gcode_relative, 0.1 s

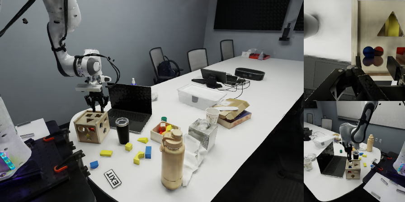R 412 195 165, -9 -8 -99, -65 76 0, 47. Camera 118 -656 629, 58 69 -44, 76 -64 -2

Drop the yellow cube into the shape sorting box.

G91 G1 X4.7 Y-11.7 Z7.3 A0.7 B-0.5 C2.6 S46.9
